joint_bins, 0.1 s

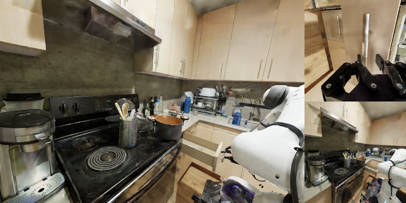R joints -109 51 15 -103 70 127 -61, 629 121 432, 17 84 -51, 4 51 86, 40. Camera -376 149 967, 80 58 -17, 59 -80 6

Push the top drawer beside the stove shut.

128 128 128 127 128 129 127 0
